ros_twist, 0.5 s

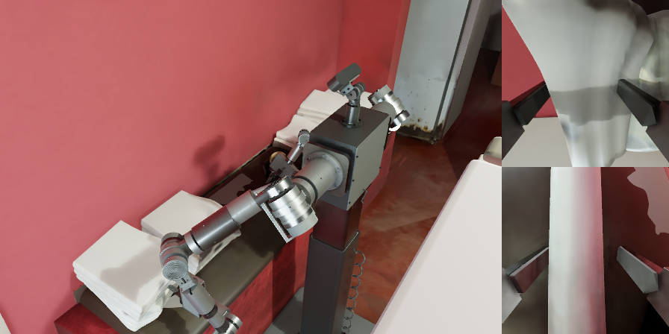R 476 -265 36, 31 43 -85, 93 -32 18, 73. L 372 563 160, 100 -3 -4, -4 1 -100, 71. Camera -504 1268 1400, 49 -67 -56, -81 -59 0

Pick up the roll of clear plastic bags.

right_twist: {linear: {x: -0.004, y: 0.006, z: -0.008}, angular: {x: 0.00, y: 0.00, z: 0.00}}
right_gripper: {position: 0.006}
left_twist: {linear: {x: -0.108, y: 0.004, z: 0.000}, angular: {x: 0.00, y: 0.00, z: 0.00}}
left_gripper: {position: 0.072}
